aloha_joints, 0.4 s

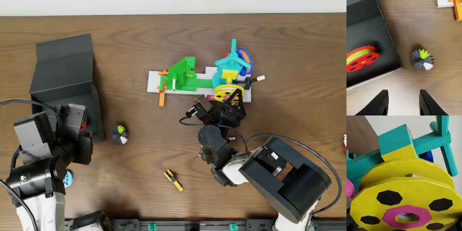R joints 44 112 31 68 64 -56, 366 -110 137, 93 -35 -9, -6 -38 92, 84. L joints 16 53 51 -56 15 23, 235 277 210, 56 -9 -82, -17 -99 0, 28. Camera 42 40 915, 33 2 -94, 0 -100 -2
[0.286, 0.917, 0.886, -0.985, 0.270, 0.407, 0.30, 0.775, 1.947, 0.539, 1.187, 1.120, -0.981, 0.92]

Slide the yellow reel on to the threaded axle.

[0.286, 0.917, 0.886, -0.985, 0.270, 0.407, 0.30, 0.773, 1.964, 0.542, 1.189, 1.117, -0.983, 0.47]
